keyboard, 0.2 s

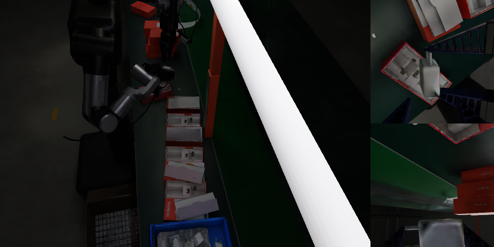R -93 979 1121, 28 61 74, -94 0 35, 59. L -94 920 1144, -4 94 -33, -37 -33 -87, 48. Camera 1177, 0 78 62, 100 0 0

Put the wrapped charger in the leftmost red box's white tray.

R> x20 L> x1
